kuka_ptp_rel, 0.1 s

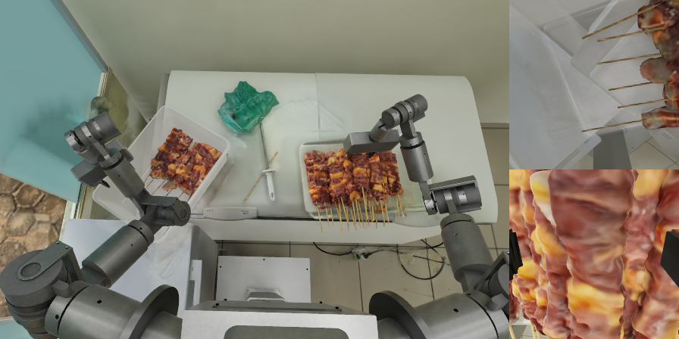R joints 149 -62 -116 -73 35 124 23, 529 -342 168, 0 0 -100, 10 -99 0, 74. L joints 37 96 -111 -103 50 143 -6, 410 529 228, 0 0 -100, 65 -76 0, 96. Camera 72 42 1310, 32 1 -95, 2 -100 0

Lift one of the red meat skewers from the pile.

R: PTP_REL {A1 -0.36, A2 -0.03, A3 -0.01, A4 0.63, A5 -0.22, A6 -0.64, A7 -0.22}
R: GRIP(64.7)
L: GRIP(95.2)
